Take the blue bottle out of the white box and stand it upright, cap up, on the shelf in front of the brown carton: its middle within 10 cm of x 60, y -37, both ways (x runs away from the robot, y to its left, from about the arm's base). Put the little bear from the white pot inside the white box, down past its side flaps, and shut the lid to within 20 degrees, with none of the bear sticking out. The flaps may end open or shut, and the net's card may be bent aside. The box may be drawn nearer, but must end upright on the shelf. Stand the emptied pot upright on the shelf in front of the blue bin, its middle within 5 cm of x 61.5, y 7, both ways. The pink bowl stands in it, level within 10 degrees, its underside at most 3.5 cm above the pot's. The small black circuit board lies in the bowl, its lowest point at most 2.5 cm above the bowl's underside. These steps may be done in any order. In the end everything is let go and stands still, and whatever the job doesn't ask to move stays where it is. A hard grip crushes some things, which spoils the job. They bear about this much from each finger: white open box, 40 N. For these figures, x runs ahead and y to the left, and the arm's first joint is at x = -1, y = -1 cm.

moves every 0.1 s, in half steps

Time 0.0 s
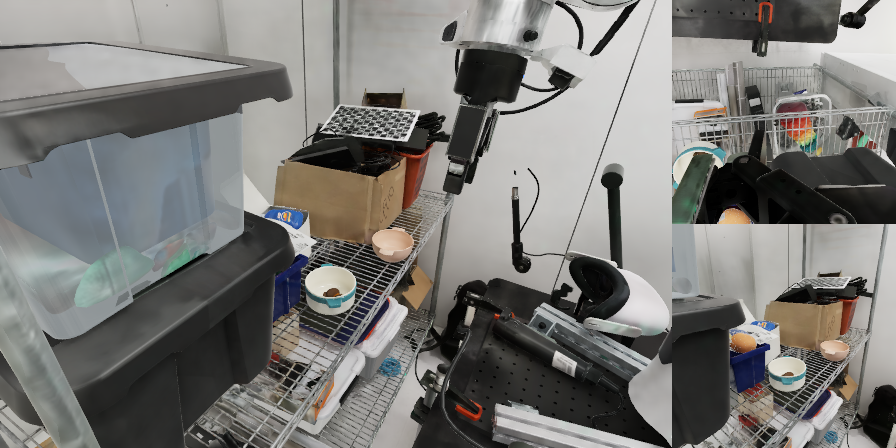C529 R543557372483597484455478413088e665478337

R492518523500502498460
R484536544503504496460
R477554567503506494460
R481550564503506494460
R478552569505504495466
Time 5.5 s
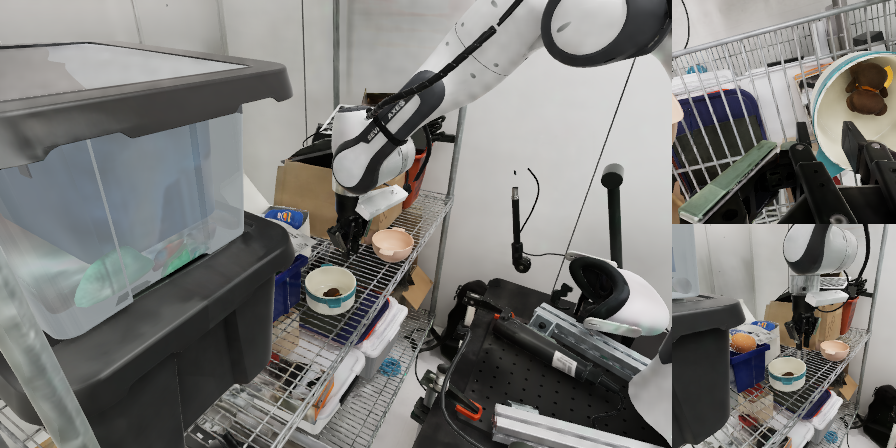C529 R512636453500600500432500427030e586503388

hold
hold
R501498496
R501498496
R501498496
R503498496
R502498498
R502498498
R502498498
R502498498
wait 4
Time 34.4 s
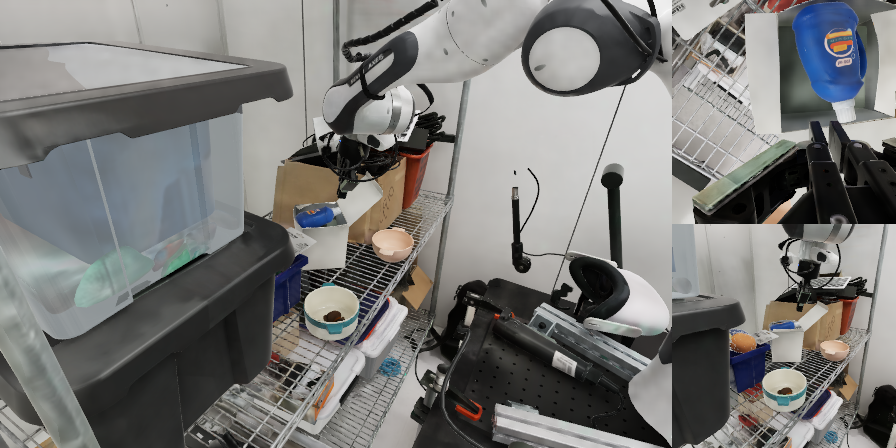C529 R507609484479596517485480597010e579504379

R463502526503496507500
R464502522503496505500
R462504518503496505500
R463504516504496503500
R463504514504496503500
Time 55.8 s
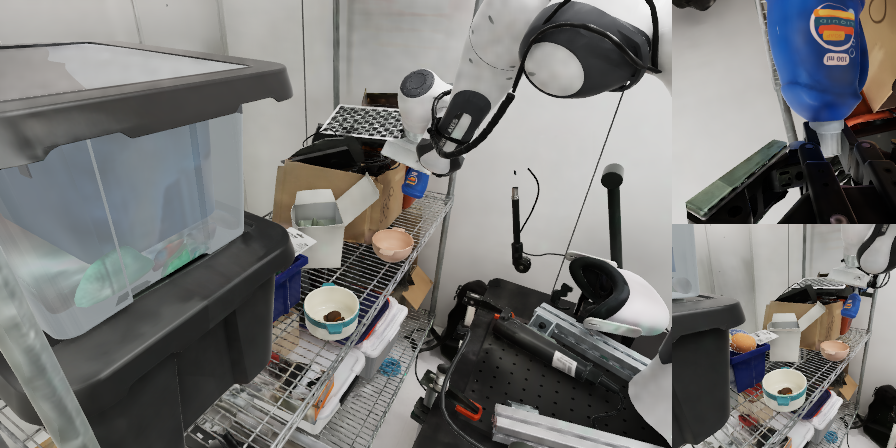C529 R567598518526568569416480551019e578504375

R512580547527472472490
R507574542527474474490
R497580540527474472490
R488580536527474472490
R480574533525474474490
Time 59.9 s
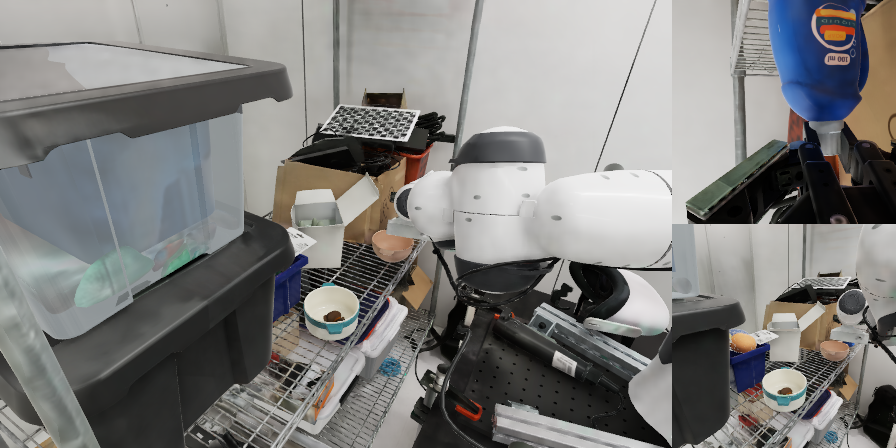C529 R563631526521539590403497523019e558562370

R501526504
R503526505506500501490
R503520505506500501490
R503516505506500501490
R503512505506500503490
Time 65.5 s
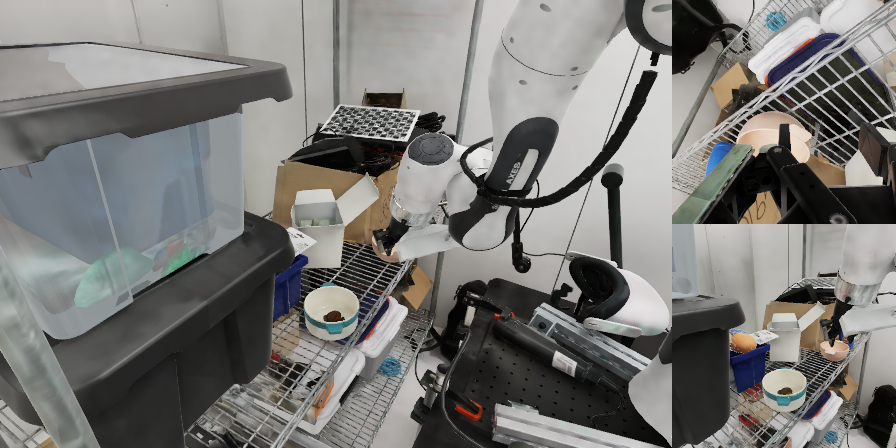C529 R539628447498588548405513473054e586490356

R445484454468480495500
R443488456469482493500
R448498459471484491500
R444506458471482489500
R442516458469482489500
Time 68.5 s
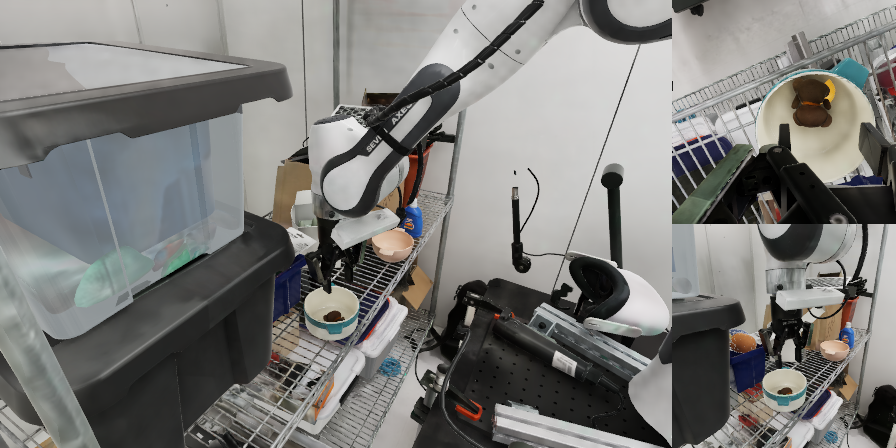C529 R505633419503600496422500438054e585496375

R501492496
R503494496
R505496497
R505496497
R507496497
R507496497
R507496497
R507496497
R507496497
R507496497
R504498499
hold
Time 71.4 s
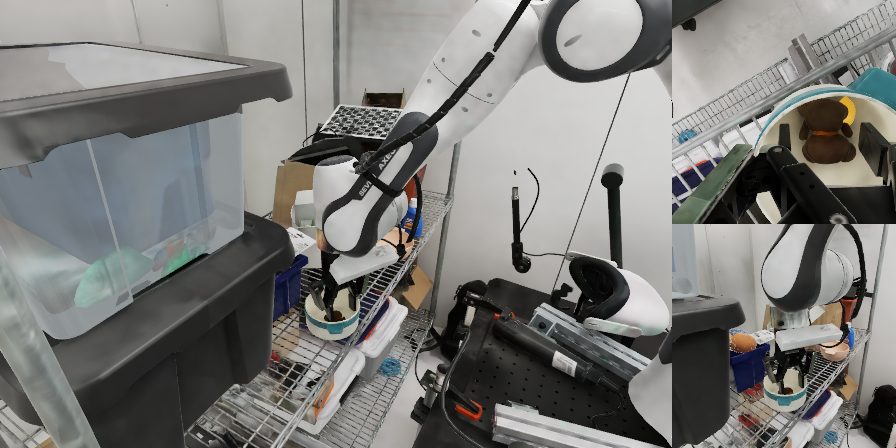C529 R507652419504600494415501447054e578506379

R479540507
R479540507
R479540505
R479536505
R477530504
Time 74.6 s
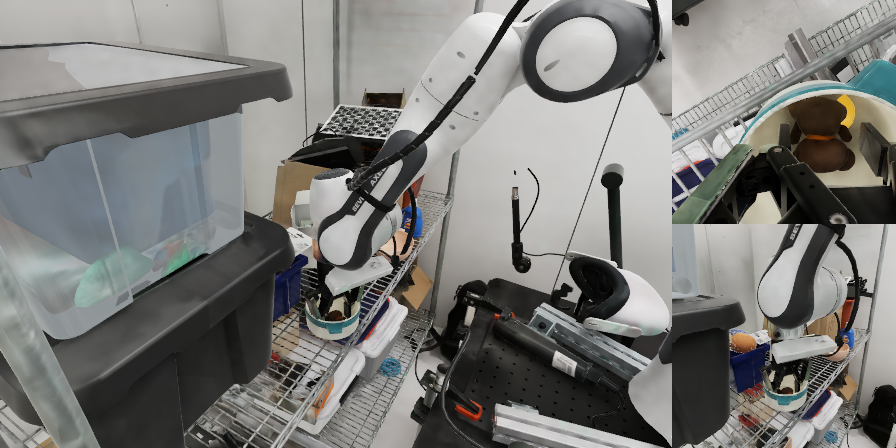C529 R504658419503600495415500448054e574511380

hold
hold
hold
R498500500500500500460
R498500500500500500460
R498500500500500500460
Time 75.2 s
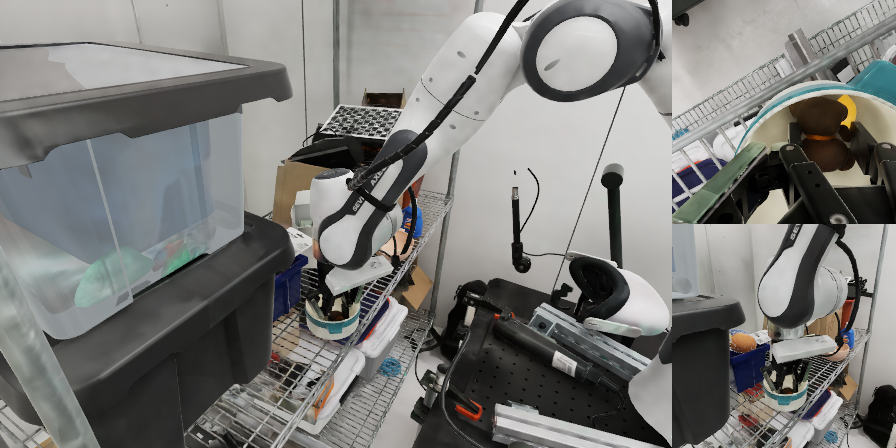C529 R504658419503600495415500448037e574511380

R498502500500500500460
R500502500500500500468
R500502500500500500469
R500502500500500500469
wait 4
R498454502
R497406506
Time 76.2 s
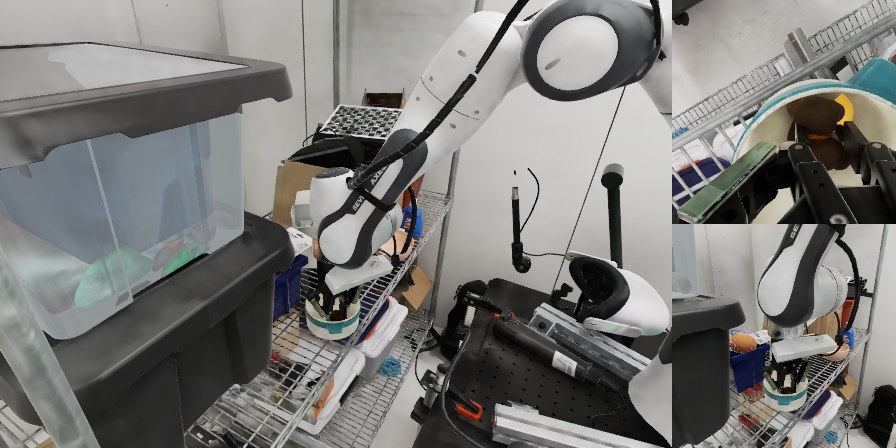C529 R503657420502600495415500448031e576509380

R502360511
R511330516
R528322525
R543326532
R546342550502502498490
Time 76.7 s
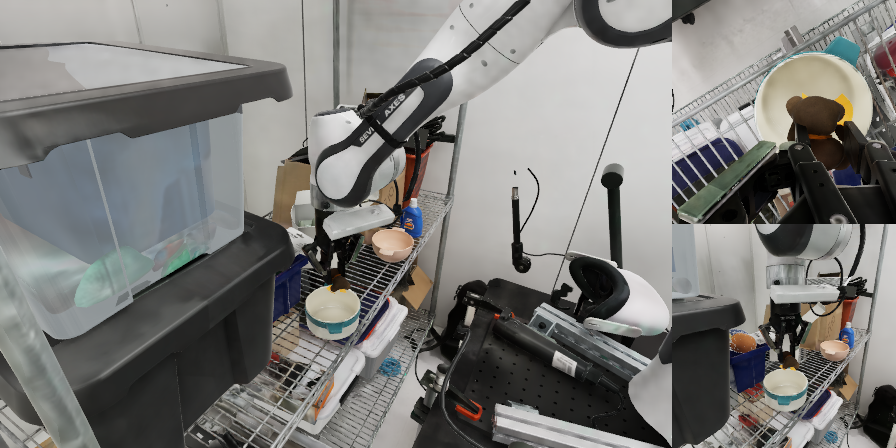C529 R503628424501600494414498449031e586496376

R546354566504506499490
R533392583506514499490
R517426590508518499490
R502452596508522499490
R493474576506518499490
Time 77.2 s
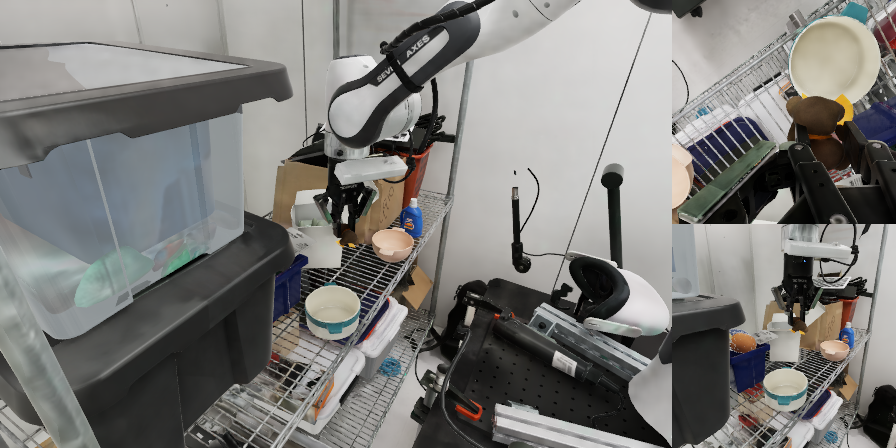C529 R508610438497600496410496456031e594490376

R482486580506524499490
R471498586508528501490
R463504599508532501490
R465508585506528501490
R460512591506530503490
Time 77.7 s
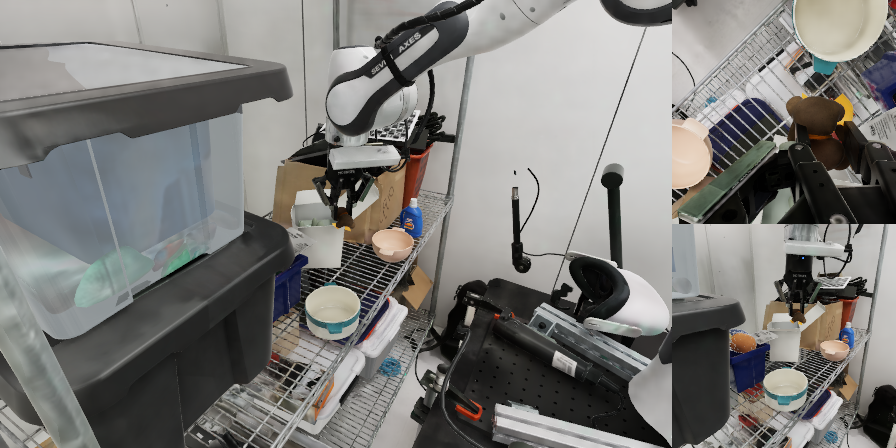C529 R506607451494600500405495468031e592493380

R458514594506532503490
R454514604507534505490
R459514588506530503490
R458514592506530503490
R455514596506532503490
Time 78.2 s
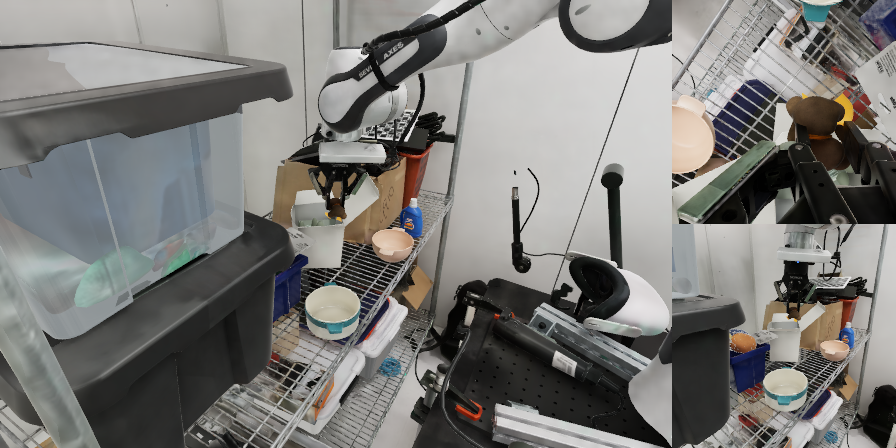C529 R502608465491599504402492484031e588499385

R454512602507534505490
R461514589506528503490
R462514581506526503490
R464514571504524503490
R467512563504522501490
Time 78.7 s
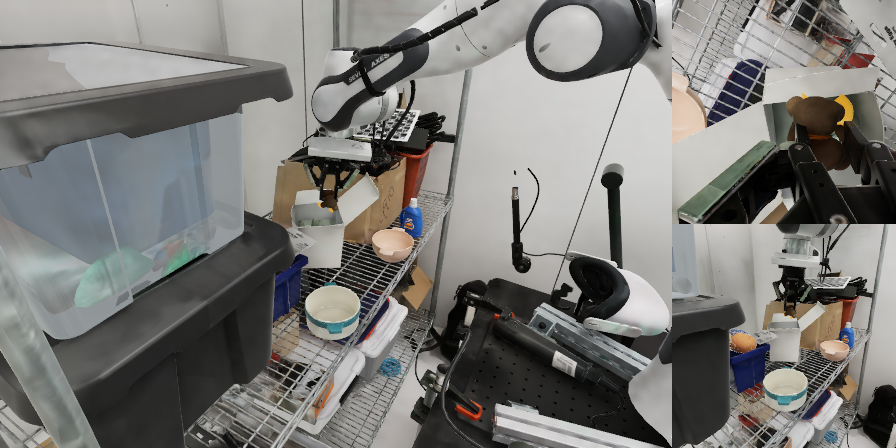C529 R498609479488599508401488498031e584507390

R470510556504520501490
R474510548502518500490
R475510540502516500490
R478510537502514498490
R480510535502512498490
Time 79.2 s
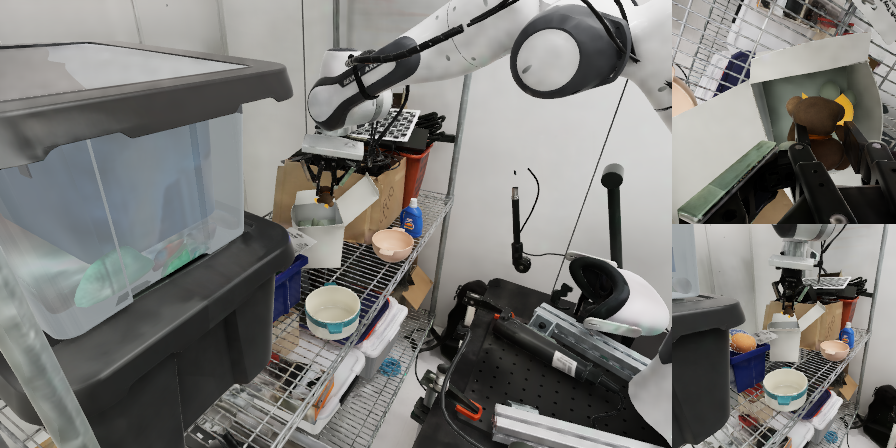C529 R495609485487599510401486504031e582512393

R480510533502512498490
R481510531502512500490
R483508528502510498490
R486508522502508498490
R487508516500508498490
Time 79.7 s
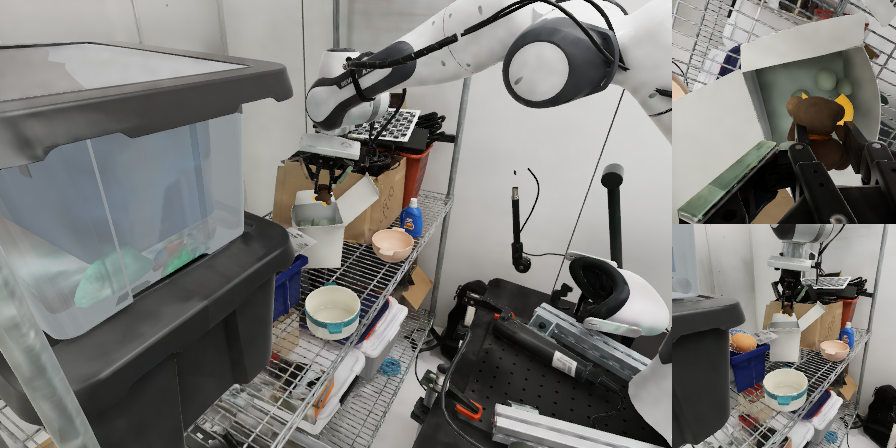C529 R494610488487598511401486507031e581515395

R488508512500508498490
R490508511500506498490
R490508511500506498490
R490506511
R490504509
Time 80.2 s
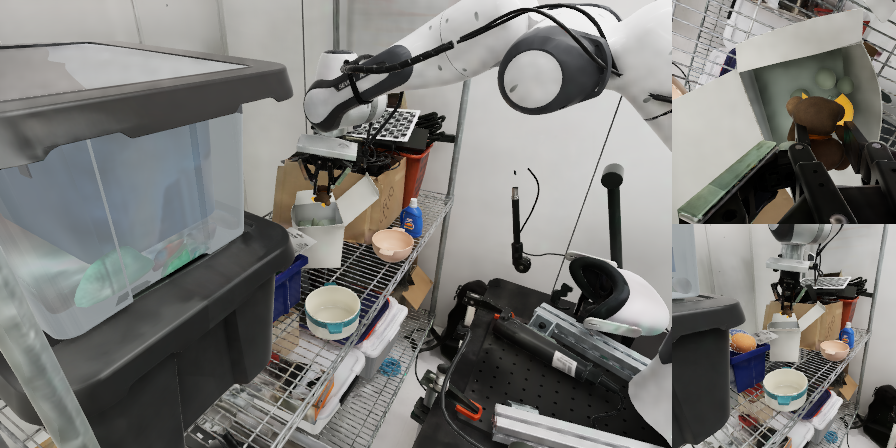C529 R493611489487599511401486510031e580517395

R493500505
R498498502
R500496500
R502496498
R502498498
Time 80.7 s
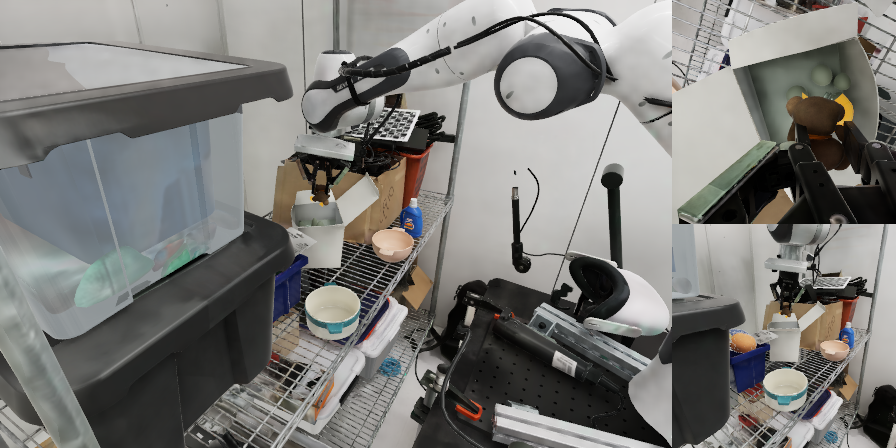C529 R492611490488599512401486510031e580518396

R503498496
R503500496
R503500496
R503500496
R503500496
R503500496
R503500496
R503500496
R504500499
R504500499
R504498499
R502498498
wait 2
R502528498
R504558499
R502578500
R495586505
R491584507
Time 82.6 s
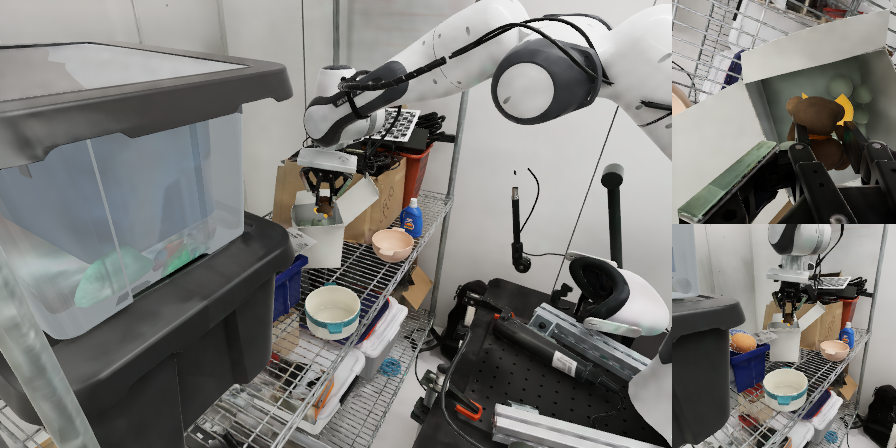C529 R495620488490599511401489511030e579520396

R487574508
R482554509
R482544509503498505490
R480536509501498506490
R480534509501498506490
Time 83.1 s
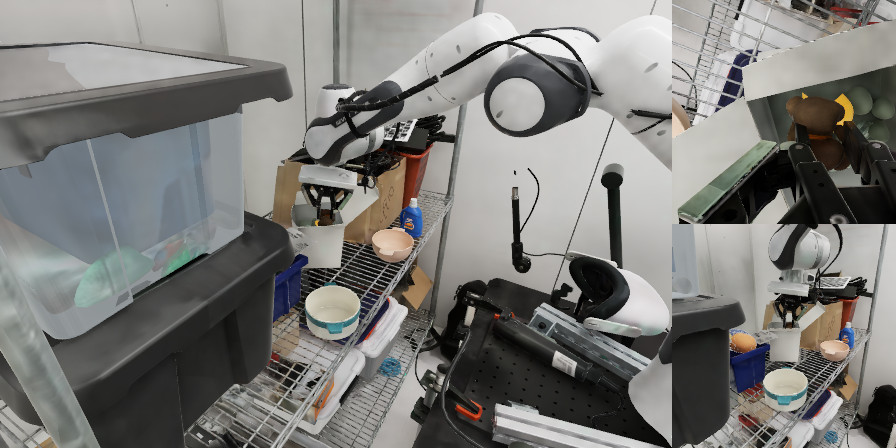C529 R496629488491599511401490510030e577524397

R480532509501498506490
R480532511501498506490
R480530511501498506490
R480530513503498507490
R478528512503498509490
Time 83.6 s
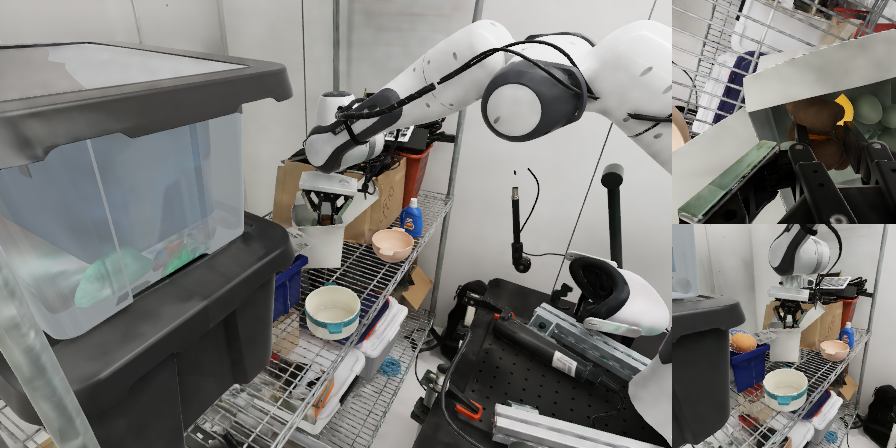C529 R496632488491599512401490510030e577526397

R478522512501498508490
R478518510501498506490
R480512511501498506490
R478510512501498508490
R478510512501498508490
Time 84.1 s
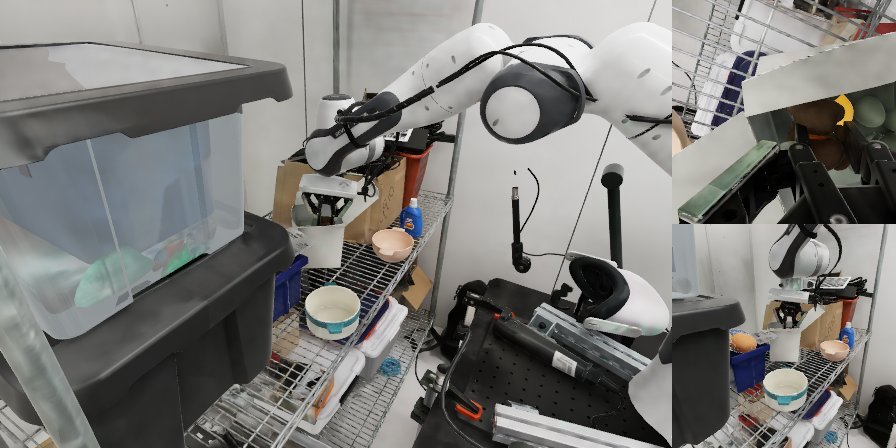C529 R496634488491599512401490510030e577527397

R478510512501498508490
R482510511501498506490
R488508510
R492506509
R495502505
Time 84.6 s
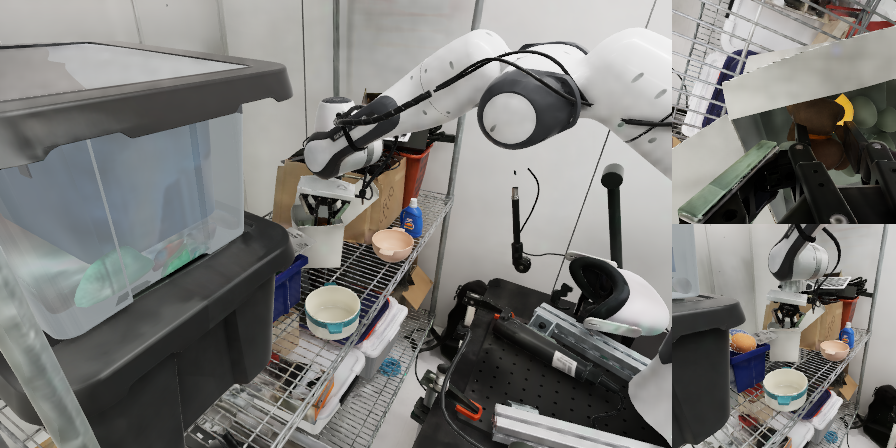C529 R493635489488599512401487509030e576529398

R497500504
hold
hold
hold
hold
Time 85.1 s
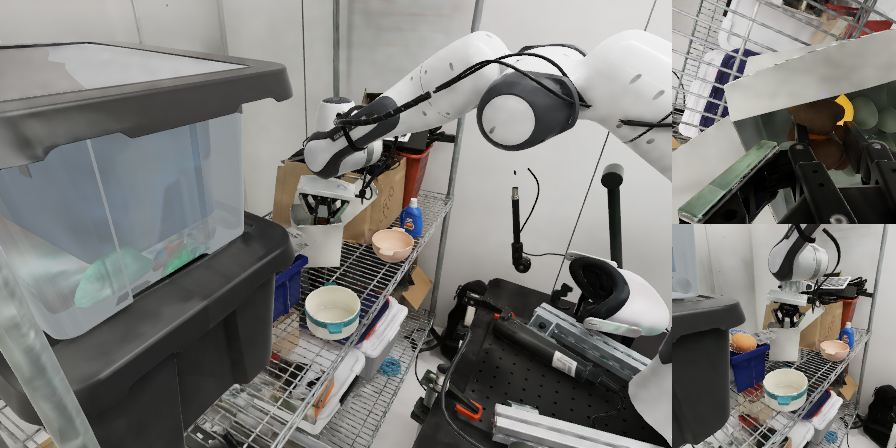C529 R493635490488598512401487509030e576529399

R500498498500500500514
R500498498500500500513
R500498498500500500513
R502498498498500500506
hold
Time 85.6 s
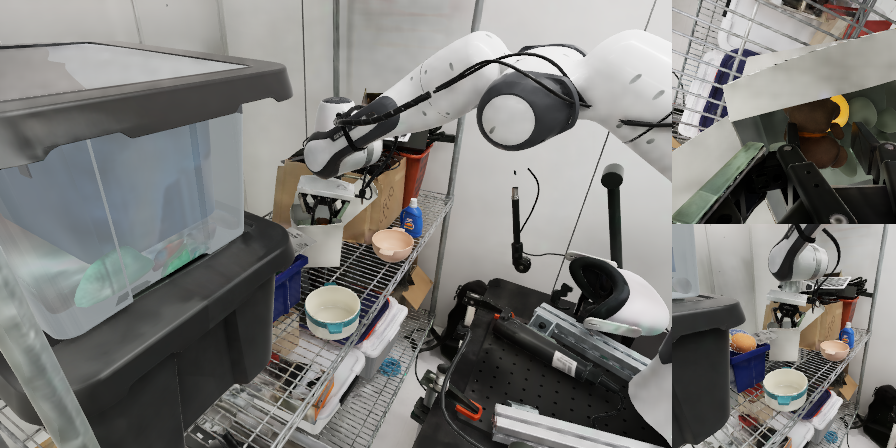C529 R493635490488598513401486509043e576529399

hold
hold
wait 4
R505468493
R508436489
R517408481508498499500
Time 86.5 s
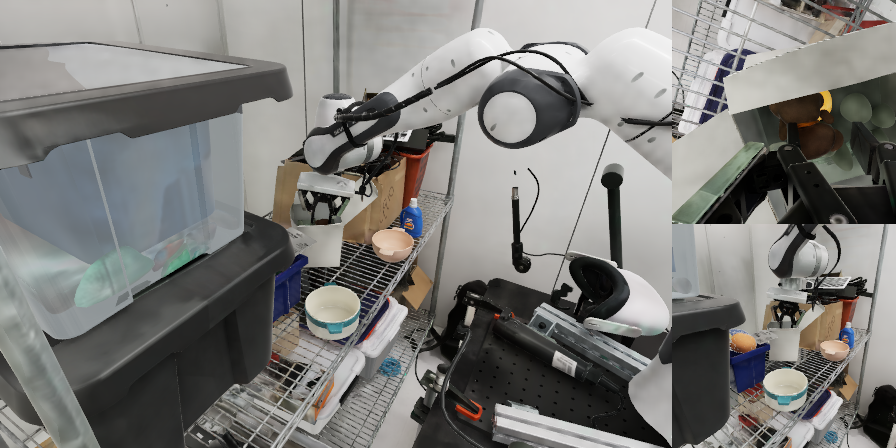C529 R492632490487598512401486509043e577527398

R529388470514496498500
R546392457527492496500
R560402447537490496500
R557438449529492495500
R553468452517496495500
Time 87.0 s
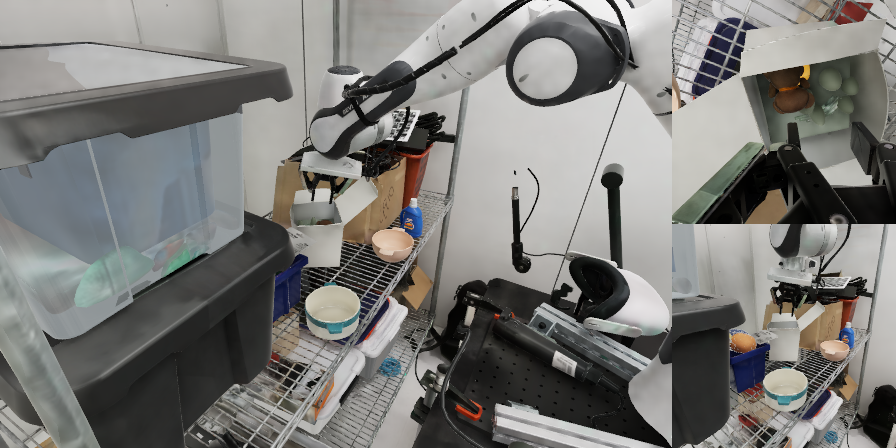C529 R494614487485596525401484501043e579512389

R544488467509500495500
R537494484507502497500
R530496493507504497500
R523494494507502497500
R518496491504504499500
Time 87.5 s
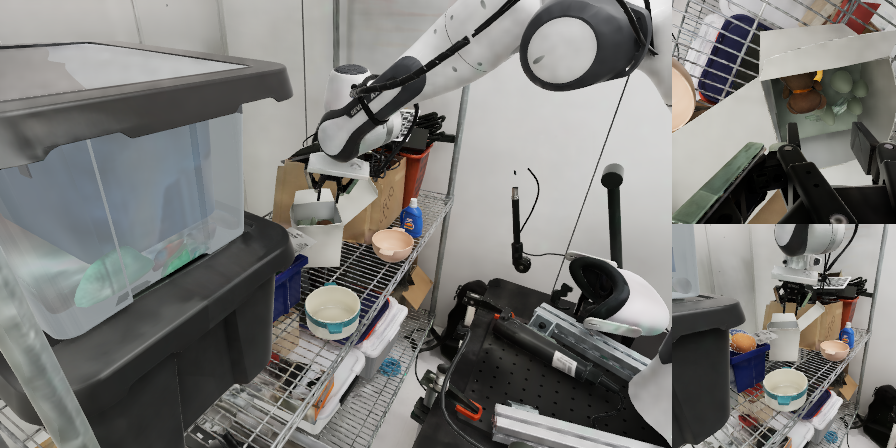C529 R498613485485595528401485500043e581507386

R512500488
R510502491
R505504495
R502504500
R499502504
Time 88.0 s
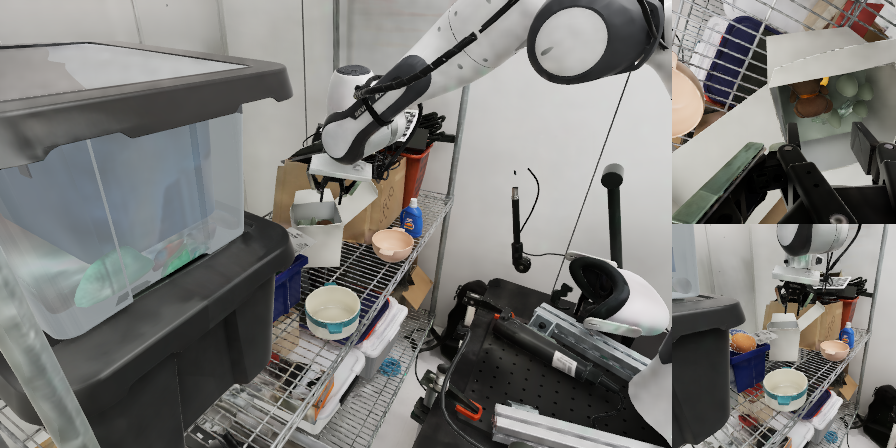C529 R500613483486595528401485502043e582505385

R497502504
R497500504
R495500503
R495500503
R495500503
R495500503
R495500503
R495500503
R495500503
R495502503
R497502504
R498504502
R500504502
R500504502
R523508486510496500460
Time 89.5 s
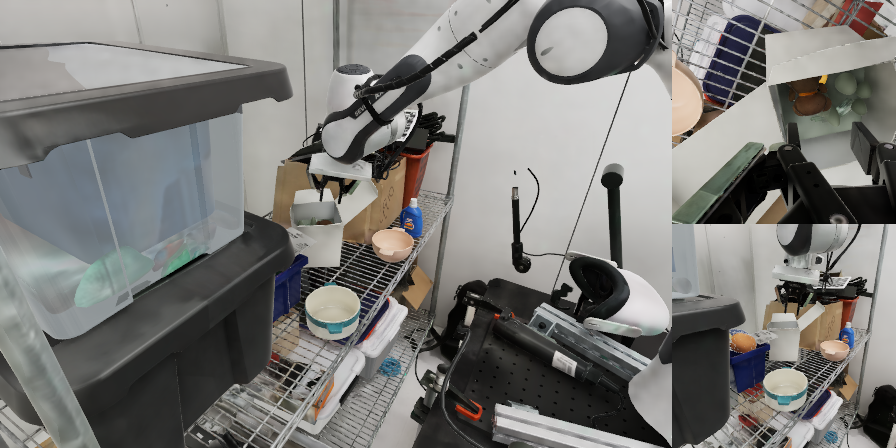C529 R499613483486595529401485501041e582505384

R548512470522492500460
R573516451530490501460
R593516430533488499470
R603512418530488501481
R610506415528488501491
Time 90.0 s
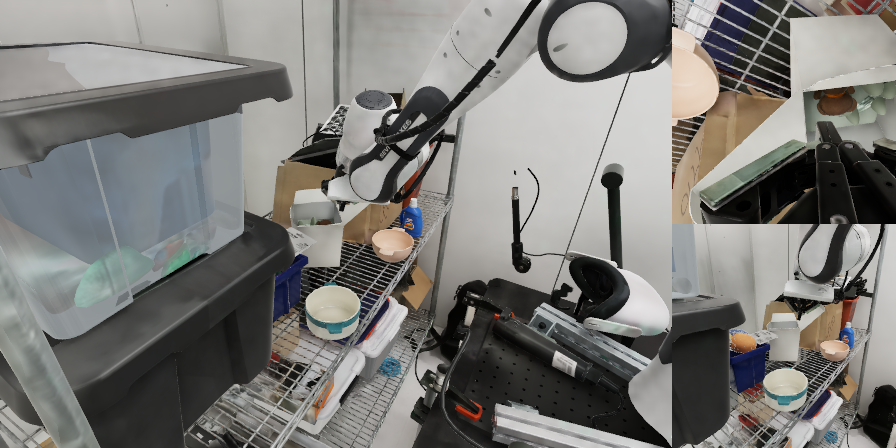C529 R508617480483587547401486491000e580502376

R589500430518492503500
R588512446514494502500
R588522460514494502500
R590530473516494503500
R590544485516494503500
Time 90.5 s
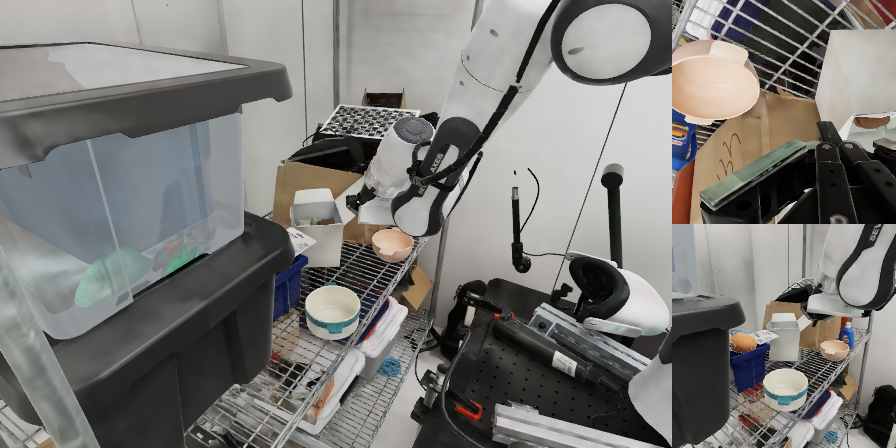C529 R522622474480580556402486485000e578500369

R586556496516494503500
R576556505514496500500
R558546530510498500500
R540534553508498501500
R520518572
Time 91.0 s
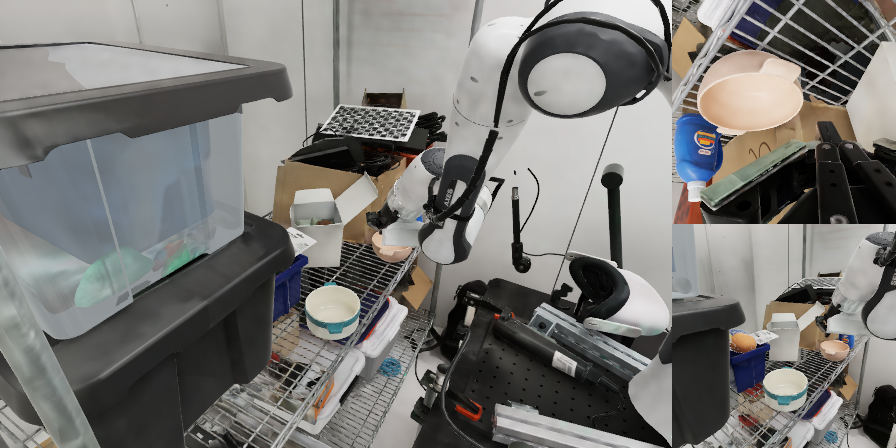C529 R533631477479576561402488482000e574507371

R504508582
R487468575500498502500
R477432563496498501500
R459398536490498500500
R443372511486498500500
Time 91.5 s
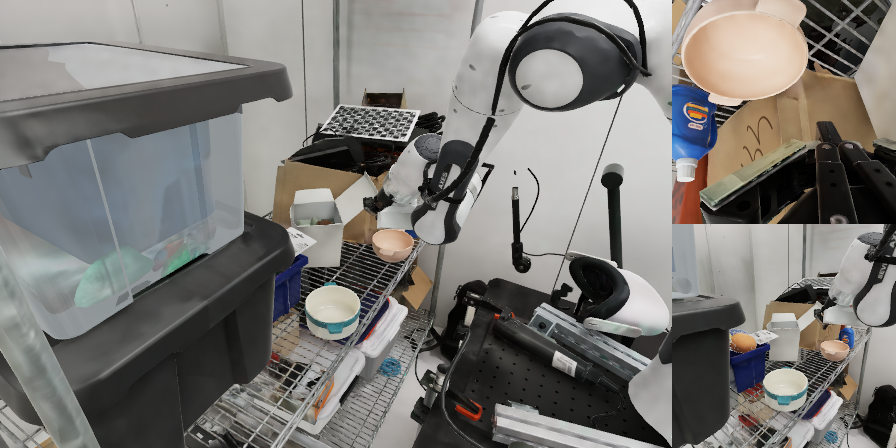C529 R530626490479576561402487483000e577507379

R421368489482498499500
R405374476480496497500
R401410473479498492500
R406442478477498490500
R413468485478500488500
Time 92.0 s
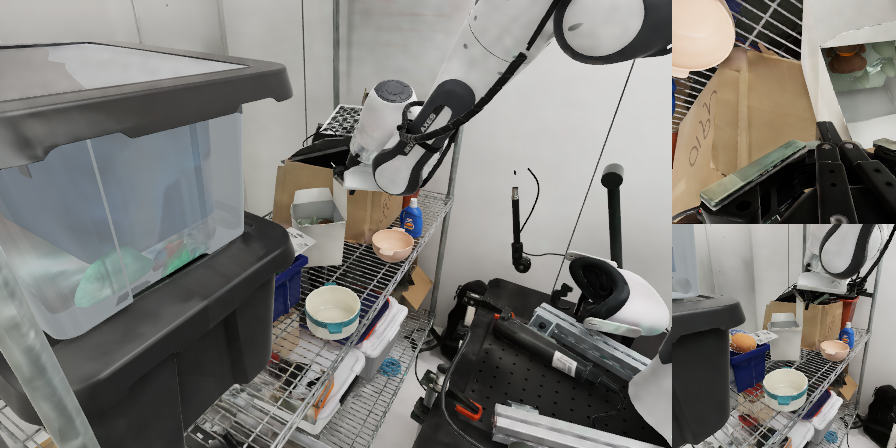C529 R511608487482583553402487486000e584498377

R416496492476502486500
R416516496476502486500
R411532499476502486500
R413552501478502488500
R422560505480500488500
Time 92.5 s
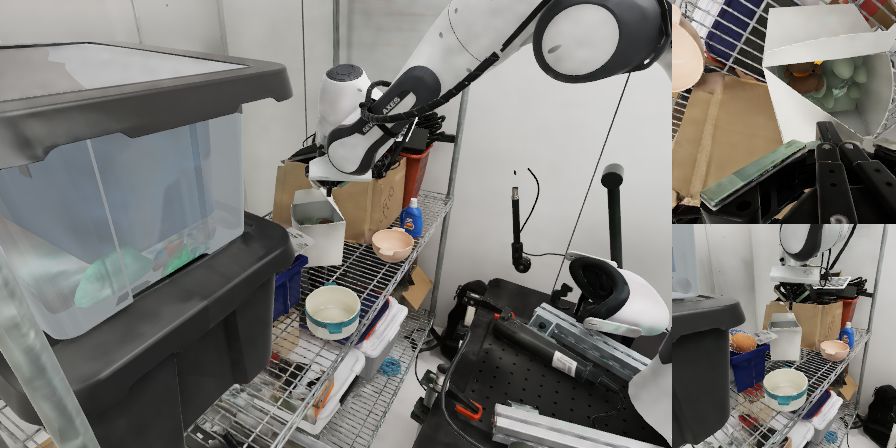C529 R497609484491591541401494491000e580504381

R434560507481500491500
R446554509483498491500
R456546509485498493500
R464538508487496496500
R471532505488496496500
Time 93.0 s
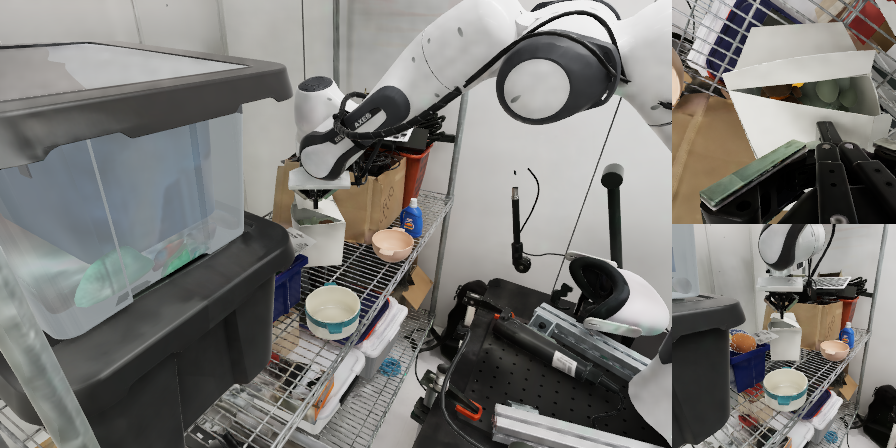C529 R489618485496594535400499494000e574516386

R477526502488496498500
R480522501490496498500
R482522497490496498500
R482522497490496498500
R483520495488496498500
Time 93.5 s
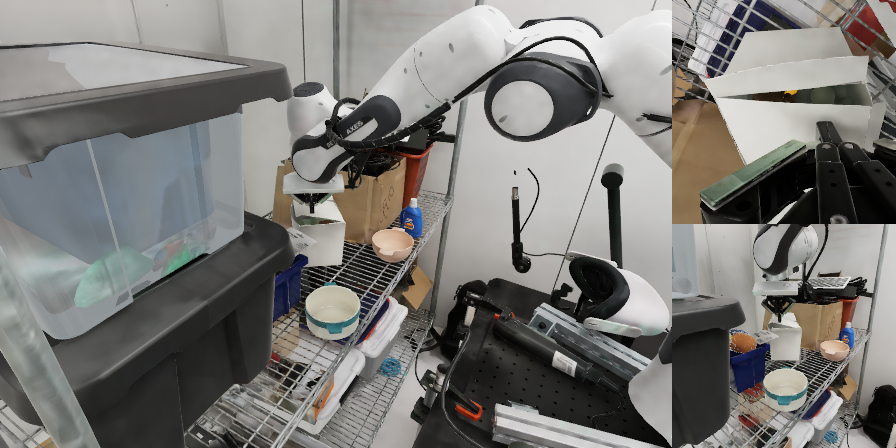C529 R487621485499594533400501494000e573522388

R487516496490496500500
R488510496492496501500
R492506497492496501500
R495504495492496501500
R495504495492494501500
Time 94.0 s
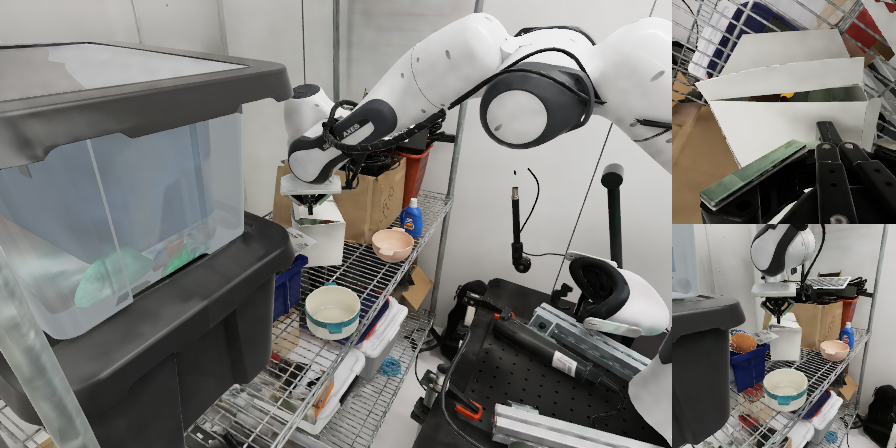C529 R486623485499595532400501494000e572524389

R495504493492494501500
R497504495494496501500
R496502497
hold
hold
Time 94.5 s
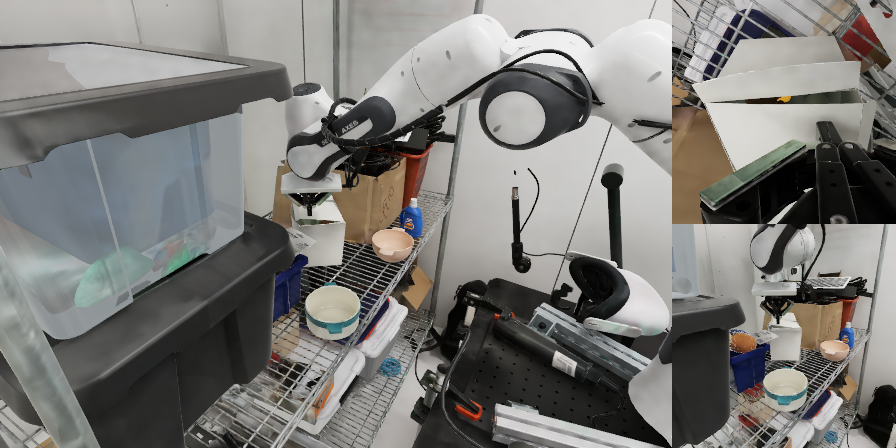C529 R486623485498596529400500492000e572525390

hold
hold
hold
hold
R525464494500500500530
R548428490498498500530
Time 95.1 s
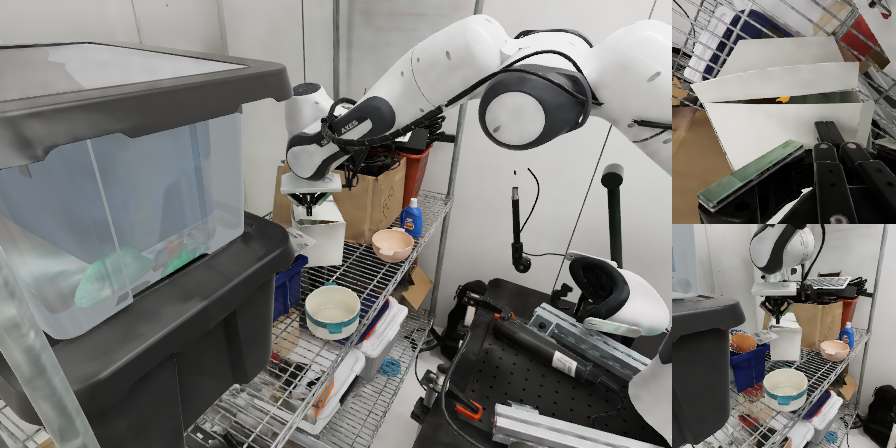C529 R486622485498596529400500492008e573524390

R578426495496498501527
R604438495492496501517
R620460496488496502507
R625480495488496502500
R621492494487494504500
